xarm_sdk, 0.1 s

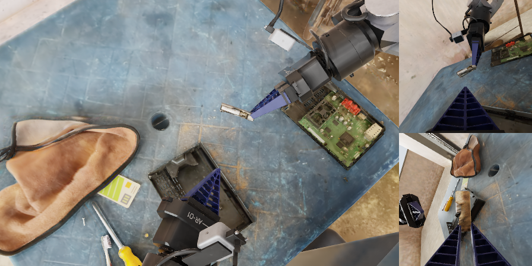R 306 -98 112, 25 90 -37, 40 -44 -80, 18. L 255 45 166, 39 -91 -11, -79 -28 -54, 0. Camera 158 168 734, 28 -24 -93, -66 -75 0
right.set_servo_cartesian([306.1, -98.5, 112.0, -114.5, -28.0, -3.3])
right.set_gripper_position(145)
left.set_servo_cartesian([254.8, 45.3, 165.7, -101.5, -56.5, -147.1])
left.set_gripper_position(0)

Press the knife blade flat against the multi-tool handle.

right.set_servo_cartesian([311.1, -98.7, 105.2, -123.0, -33.3, 3.4])
right.set_gripper_position(0)
left.set_servo_cartesian([255.1, 45.5, 165.8, -101.6, -56.6, -146.9])
